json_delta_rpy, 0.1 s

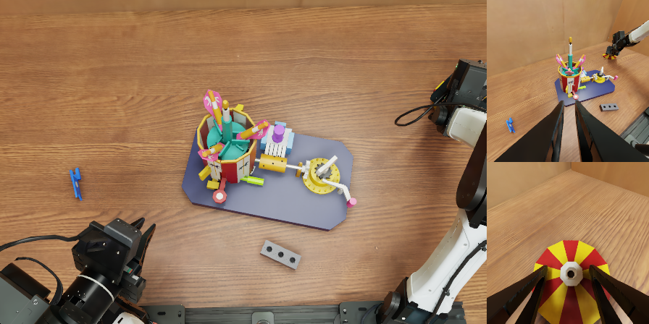R 482 -483 35, 52 -56 -65, -74 -67 -2, 59. L 140 181 280, 80 -44 -41, -49 -87 -2, 17. Camera 30 36 886, 33 -1 -94, -2 -100 0

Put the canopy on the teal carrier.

{"right": {"position": {"x": -0.1, "y": -0.4, "z": 0.3}, "rotation": {"roll": 0.1, "pitch": 0.1, "yaw": 0.0}, "grip": 0.65}}
